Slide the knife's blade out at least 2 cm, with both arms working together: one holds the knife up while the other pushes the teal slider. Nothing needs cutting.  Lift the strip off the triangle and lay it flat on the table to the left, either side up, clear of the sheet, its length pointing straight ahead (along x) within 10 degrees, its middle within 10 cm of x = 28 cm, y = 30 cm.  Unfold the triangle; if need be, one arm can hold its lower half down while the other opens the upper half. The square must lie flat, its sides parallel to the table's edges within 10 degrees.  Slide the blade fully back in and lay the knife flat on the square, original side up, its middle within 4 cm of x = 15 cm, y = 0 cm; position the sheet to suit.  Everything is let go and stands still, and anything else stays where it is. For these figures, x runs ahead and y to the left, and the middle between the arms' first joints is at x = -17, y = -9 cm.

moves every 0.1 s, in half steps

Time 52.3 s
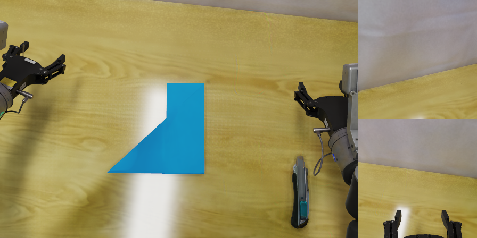C576 R568706320496559580600501504070e570697191 L435705337531559575592501461070e421694210

R499514474504502499482 L517512478496506501500
R495528448508504499482 L535526457492514501500
R495546430508506499488 L543534446490516501500
R496534452 L526520466494510501500
R495536450500504502500 L528520464494510501500
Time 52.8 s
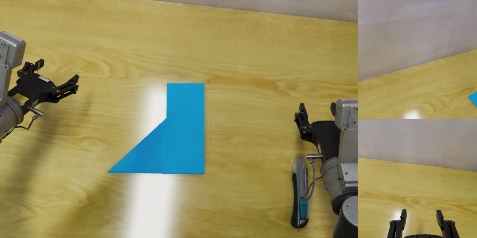C576 R567711309499553585600500501052e566693174 L442710328537563569588499453070e420693205

R497530446508506501500 L534526455494514501500
R497544430506506499500 L543534444492516501500
R495534450e498466442 L526522464494510501500
R493532450500502500500e503464447 L528520466494510501500
R495526444506504499500 L534524455492514501500
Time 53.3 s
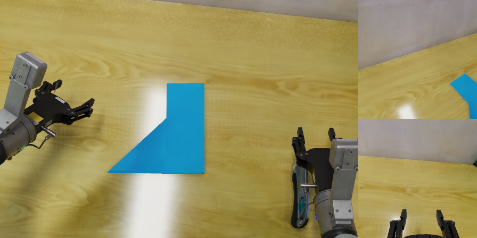C576 R567717299503547588600500497052e563686160 L449715319542566562584497446070e418691199

R492542426 L543532444490518501500
R493532450498502500500 L524520467494510501500
R495528450496504501500 L526522466494510501500
R494524440 L534526455494514501500
R490532427e507440449 L543534442490516501500
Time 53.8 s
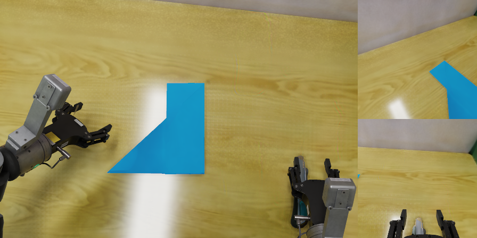C576 R566723284506546589600500494052e560674146 L459723307550570551576493435070e416688193

R494522452e514462470 L524522465494510501500
R493522450492502501500 L526520464494510501500
R494518438494504501500 L534526455492514501500
R491522431492502501500 L540530448492516501500
R493518450492502501500e509460477 L524520467494510503500
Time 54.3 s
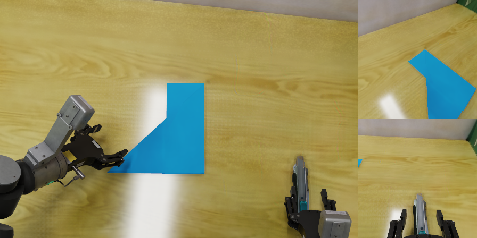C576 R564728270507550586600500492052e561663139 L466729296554573541569489428070e414686190

R495512460e512468484 L520516471494508501500
R493510463496500501500 L520516471496508501500
R495514462494500501500 L518516471496508501500
R496510470 L515512478496506501500
R497506476496500501500 L512510484498506500500
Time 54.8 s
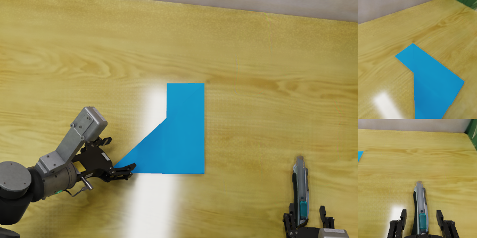C576 R563730262507552585600500491052e562656135 L471732291556575535565487425070e413684188

R497508480 L510508487
R498506484 L508508487498504502500
R498504484 L508508487
R498506482498500498500 L509506489498504500500
R498508482 L509506489
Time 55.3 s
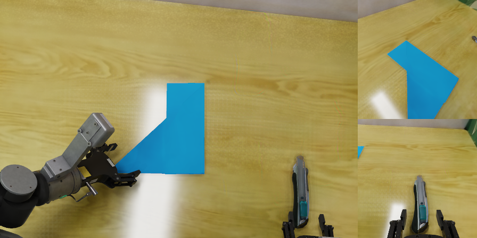C576 R563731258508553584600500491052e562653134 L473734288557575533562486423070e413684188

R498506488 L505504493
R499504494 L501504496
hold
hold
hold
R500522500490502501500 L502514498500502502500
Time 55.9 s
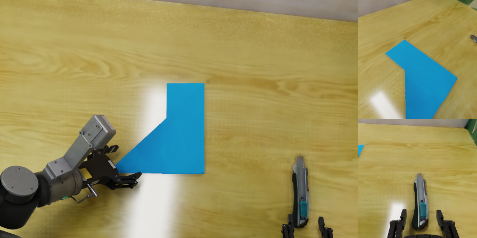C576 R563732257508555583600500491052e562653134 L473735287557576532562486423070e413684187

R500538502482502502500 L502526498
R501534508486502502500 L502526498
R501516508 L500514500
R499514506496500501500 L500510502
R499520506 L500510502
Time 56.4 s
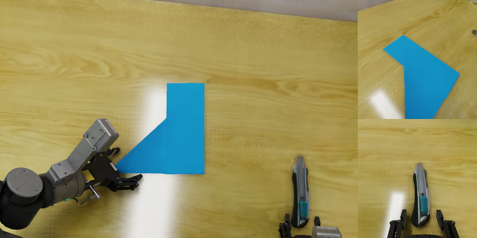C576 R563739258508563578600499490052e561658136 L474739286557576532561486422070e413684187

R501520506496500501500 L500510500
R501516506e511514509 L500508500
R501512506e511512507 L500506500
R499508504498500500460 L502510500
R498502502498500500460 L502512502
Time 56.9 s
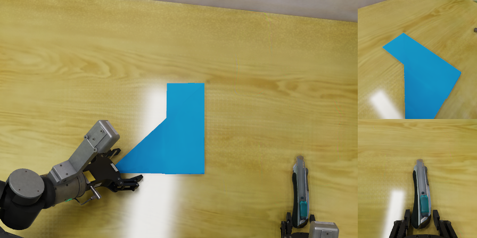C576 R563742259508564576599499490037e562661137 L474741286557576532561486422070e414684187

R500500502500500502460 L500512502
R500500502500500502466 L498508502
R500500502500500500466 L498506498
R502500500500500498466 L497506496
R500500500 L497506496
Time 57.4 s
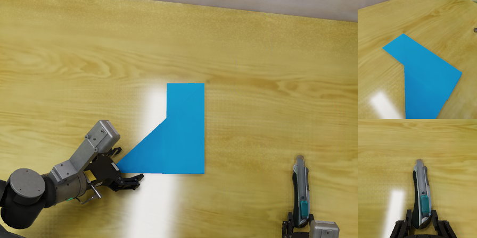C576 R563742259508564576599499490035e562661138 L474742287557575532561487422070e414685187

L497506496
L497506496
L497506496
L497506496
L497506496
L497506496
L497506496
L497506496
L497506496
R500480518504496503490 L505504489
R500460534509494505490 L512500480
R499454553512494502490 L521500473496494499500
R492462562514494502490 L525500475498488498500
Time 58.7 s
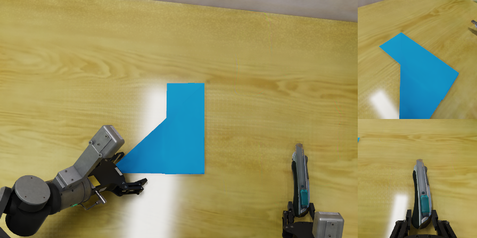C576 R562737264504561579600502493035e564663139 L476742285556576533563487423070e415684185

R485470569515492504490 L531500472498482498500
R479476571515492504490 L536500469498480498500
R486486548508494503490 L527500478498488498500
R484486548508494503490 L525502475498502498500
R482486561511492505490 L525502473500510500500
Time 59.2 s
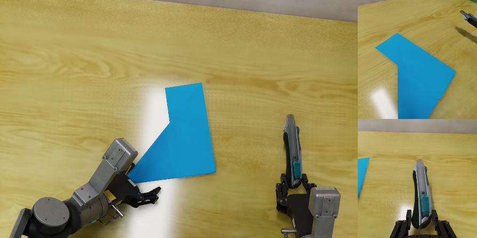C576 R558732280497553585600507500035e566673146 L483742279553576538570486430071e423683177

R484486548510494503490 L521502475500510500500
R480486547510496503490 L519502475498518500500
R467488555513494504490 L520502471498528500500
R474486546510494503490 L514502480500520502500
R471486542510494503490 L516502484500510502500
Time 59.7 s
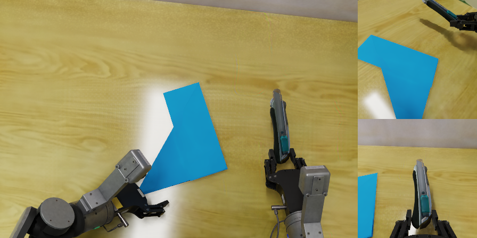C576 R552729291492546589599509505035e566681154 L487742273558576530559486420071e418682179

R460486550513492504490 L527502478500508500500
R467488539509494505490 L520502483
R465488537508496503490 L519502487
R453490542513494504490 L521502487
R462490535511494505490 L517500488
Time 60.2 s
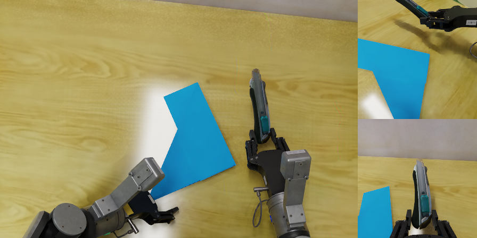C576 R542727301485537592599511511035e564687162 L493742270559576528556487418071e418682178

R460490532508494503490 L498480500
R448488537511494505490 L483460512
R458490530509496505490 L484464514
R459490528508496503490 L488462530497496490465
R452490531510494503490e503516536 L490454546491494481465
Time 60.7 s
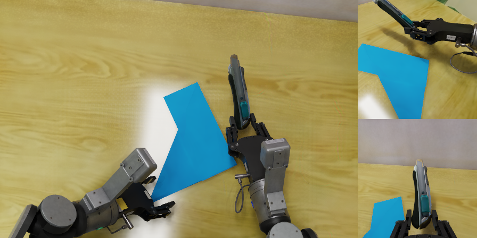C576 R531725309480530593598513517035e561692169 L491733273563573526556480419050e417683181

R457490528511494505490e508514533 L486460550496492484477
R456486530510494503490 L490468550493492481495
R446482535510494503490 L497470551488490473500
R457482528509494505490 L494480545494492483500
R461476525509494505490e506510533 L496480543493492481500
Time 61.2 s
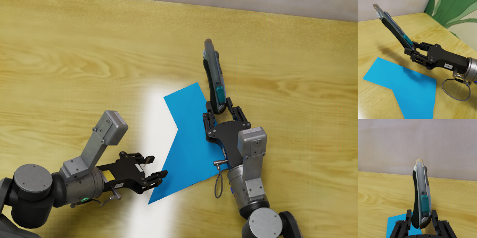C576 R519722316474521594596515523035e560695177 L490726284574563525556465425037e421688189

R454470530508494503490e507512539 L498472549488490473500
R463474523508496501490 L493480541494492483500
R467466523508496503490 L496478543493492481500
R459458526508496503490 L498470549490492473500
R469462522506496503490e508506531 L495478541493492481500
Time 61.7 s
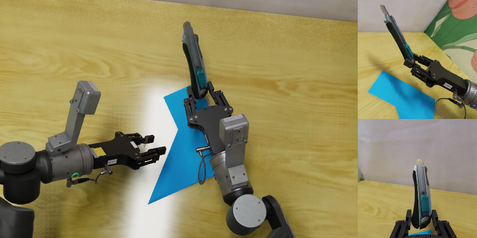C576 R509714322470515594595516528035e560697184 L490720294583549526552448432037e425693197

R487482510e521504521 L496476543491492479500
L499470553488490471500
L501466566488488469500
L505466566488488467500e515512551
L513468567488488467500e517510550
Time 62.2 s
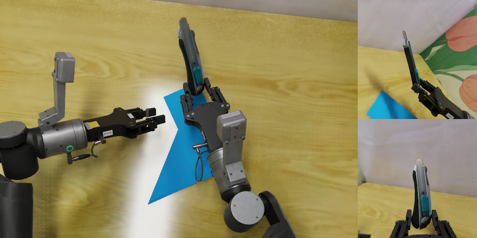C576 R508712323469514594595516528035e562698187 L491713306590531529543431442037e430696206

Re519500510 L516480558488492473500
Re519500510 L518484542493494481500
L520488532496496484500
L520490528494496487500
L520490526496496488500e507502519
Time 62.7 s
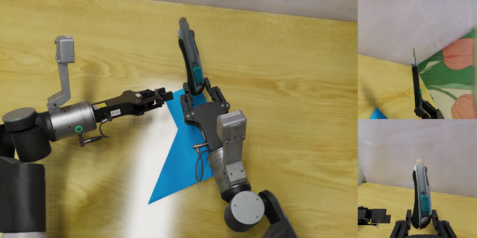C576 R508712323469514594595515529035e564698188 L495710317593517533533420450037e436698214

L517492522497496490500e498500514
L512498515
Re515500508 L510496513499500496500
Re515500508 L510494513499500494500
L511494511497498492500
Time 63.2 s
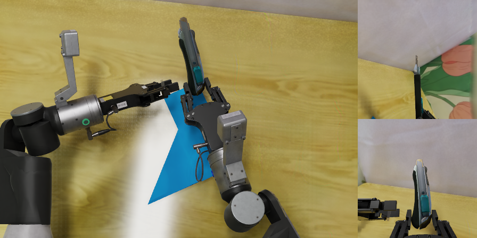C576 R508712323469514594595515529035e566698189 L498710321593514534530418452037e436698217

L511492511497498492500
L508496511e487498508
L503496508e481496507
hold
hold
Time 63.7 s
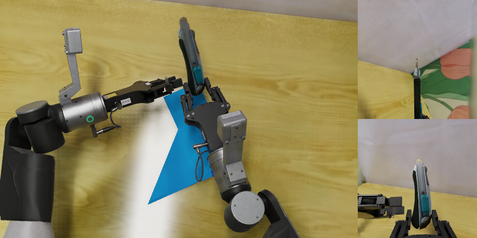C576 R508712323469514594595516528035e566698189 L500709323593512535528416453037e436698219

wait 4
L519502510500500500493
L541506519500498500493
L555506523500498498495
L555506523e518500526
L534502514500500498483e496498519
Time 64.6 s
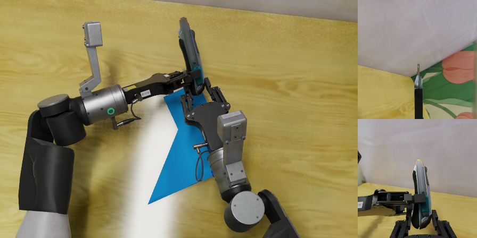C576 R508712323469514594595516528035e566698189 L509710327593511536528416454027e440698222

L510502503500502500483
L498504500500500502489
hold
L497498506
L494494513e480496515
L492490519500500500507e477494521
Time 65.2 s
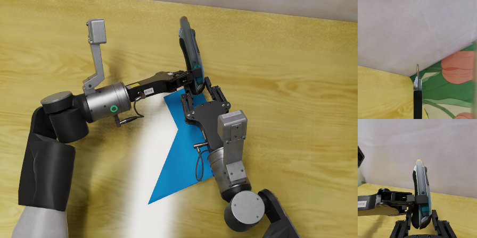C576 R509712323470514594595516528035e566698189 L510709328593511535527415454017e438698224

L491490523
R500504498 L489488526
R498504498 L489488524
R498504498 L487488524
R497504496 L487486526
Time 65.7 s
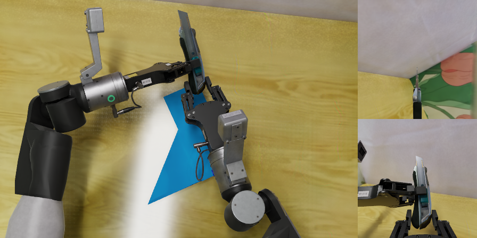C576 R509712323470513594595515528035e566698189 L509707332593511534527416454017e436697229

R497504496 L487486526e483492520
R498504498 L487486526e481492521
R498504498 L489488524
L487484526
L490486519
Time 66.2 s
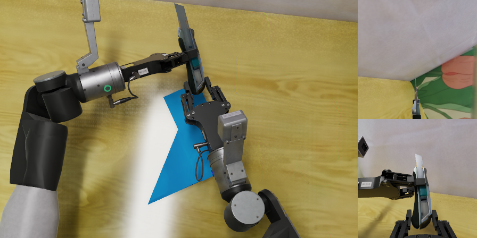C576 R509712323470513594595516528035e566698189 L508705336593511535527415454017e434695233

L492490513
R500504498 L493492511
R500504498 L493492511
L493492509
L493492509
L493492509
L493492509
L495492509
L495492509
L495494509
L495494507
L495494507
L495494507
L495494507
L495494507
L495494507
L497494506
L497494506
L497494504
L497494504
L497496504
L497496504
L497496504
L497496504
L497496504
L497496504
L497496504500498500514
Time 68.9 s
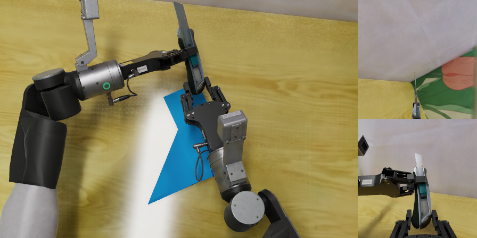C576 R508712323469513594595516528035e566698189 L507704337593511535528416454017e434695233

L497496504500498500513
L476498485502502502519
R503496504 L450502470503504504512
R503496504 L438508472501504506507
R526514495489510495490 L462520475504508516532e441484494
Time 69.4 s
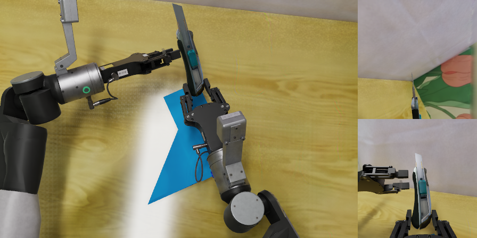C576 R509713322471516594595515527035e566698188 L498703334593513535530418450044e427694231

R551532485479518493490 L483532476509512525531e442480504
R540522485483514496490 L495530480509512519520
R540524485483514496490 L502528486509512519500
R552532483479520493490 L506536485511512525500
R540524485483516496490 L504526487509510519500
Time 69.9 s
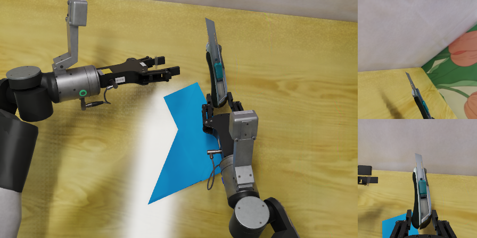C576 R521722318486534593599512510035e564697184 L497710331592527528539430440069e418690233

R540522485484514498490e501498492 L506526487508510517500
R554532481479516495490e503498492 L506532487511512523500
R548526484483514492490 L506526487509512519500
R548524484485514494490 L507524489508512517500
R554528481483516496490 L505530489509510521500
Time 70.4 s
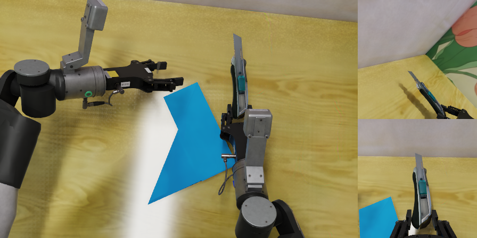C576 R533729314500549587600508496035e564696181 L498716329589540522543443430069e414687236

R558530480481516496490 L504530487509510519500
R558530480481516496490 L506526487509512519500
R562528480483516494490 L506528487509512521500
R560530478483514494490e508500499 L507526489511510519500
R537518487490510497490e512500502 L503518492506506511500
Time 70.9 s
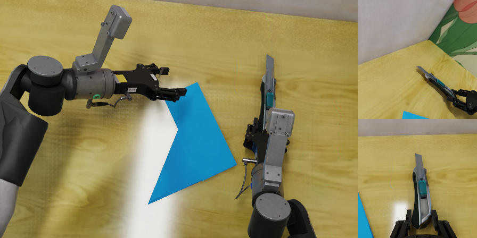C576 R547738308513562577598502482035e562696180 L499722327584552519545456422069e412685239

R527520494496506497490 L502526488508510517500
R524530495496506497490 L502534488511512525500
R519528493494504499490 L507524489508510517500
R508510497498502500522 L505524489508510517500
R504504499500500500522 L503528490509510521500
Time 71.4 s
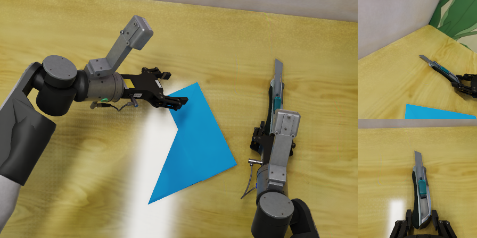C576 R551742308516564575598500479044e564696181 L500728325576563517543471415069e411684241

R502502500500500500519 L505526489509510519500
R502504498498500500505 L503516492505506509500
Re513500504 L501514494503504508500
Re513500504 L501518494504504512500
L501518492506506513500
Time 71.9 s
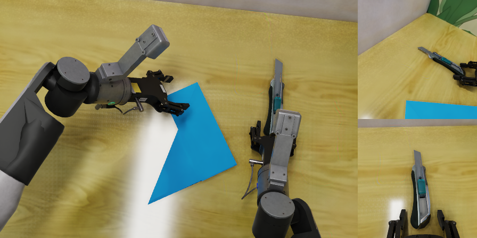C576 R552742307516565575598500479056e565696181 L500732323570569517541480411069e411683243

L503516492506506511500
L501518492506506511500
L501516494503504510500
L499508496501502506500
L500504498
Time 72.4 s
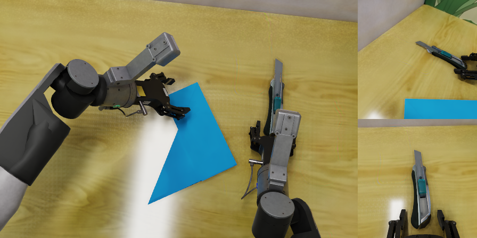C576 R551742307516565575598500479056e565696181 L501734323566573517539486409069e411682244

L499504496
L497506496
L497506496
L497506496
L500504498
hold
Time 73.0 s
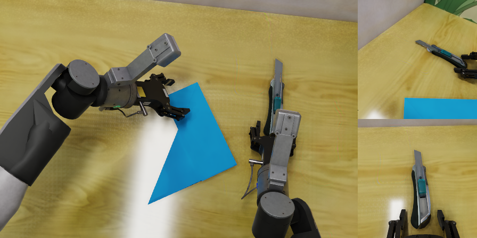C576 R552742307516565575598500479056e565696181 L501735322566574517539486409069e411682244

hold
hold
R492472489 L500504500
R485446476500496500500 L500510500
R478438473500494502500 L502512500
R457464479500484500460 L504512497
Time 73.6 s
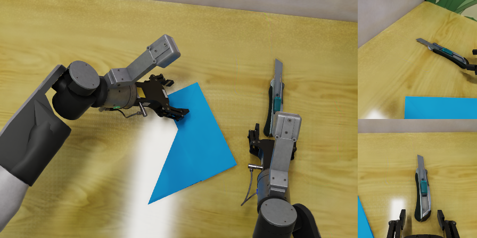C576 R548733304513565575599500483050e566695178 L500736322565574517539486409069e411682244

R434486489498472500460 L504512497
R446498491498476500460 L504510497
R449498499500478500475 L504510497
R435506498498472498490 L504510499
R449506499498476498500 L502508500500498500500
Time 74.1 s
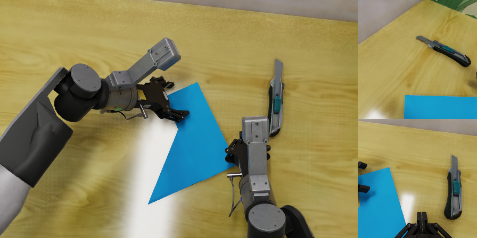C576 R533733302496566575600500506000e571695181 L500739322565574517540486409069e412683244

R449506499498476498500 L502506500
R435508498498472498500 L504504497
R450506501500478500500 L504502499
R452506500500478500500 L502504500
R443508499498474498500 L502506502
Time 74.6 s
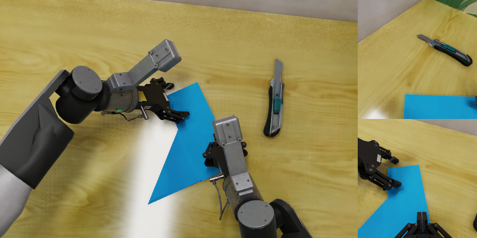C576 R518735301480567571596500527000e575695187 L500741322565574517540486410069e412683243

R450506501498476498500 L502506500
R466512502500484498500 L504504499
R474520499500488498500 L504502499
R476520499500490500500 L504502499
R482516500500492500500 L504502499
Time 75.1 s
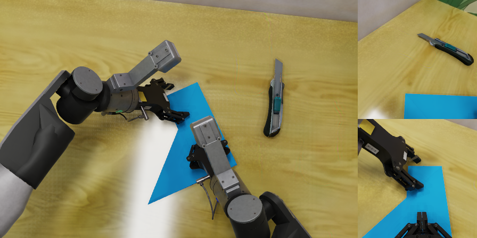C576 R510739301471568567592500540000e577695192 L500742322565574517540486410069e412683243

R488512500500494500500
R494512501 L502502500
R498514500 L502504500
R500514500 L502504500
R500514500 L502506498
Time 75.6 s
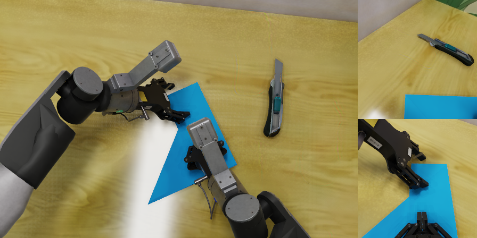C576 R508742301470568567591500541000e578695193 L501742322565574518540486409069e412684243

R500514500 L500506498
R500512498 L500506498
R501510496 L500506498
R501510496 L499506496
R501510494 L499506496
R501510494 L499506496
R501510494 L499506496
R501510494 L499506496
R501510494 L499506496
R501510494 L499506496
R501510494 L497506496
R501510494 L497506496
R501510494 L497506496
R501510494 L497506496
R501510494 L497506496
R501510496 L501502490
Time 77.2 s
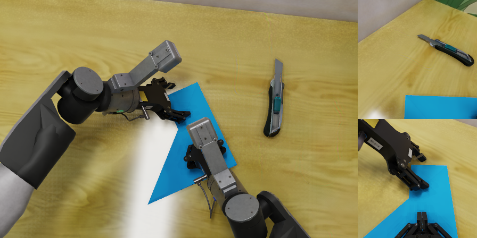C576 R508742302469567568591500541000e578695193 L501742322565573518540486409070e413684243

R501510496 L502500484
R501510494 L504500481
R501510494 L502498486
R501510494 L501492492496500497500
R501510494 L499488492491500495500
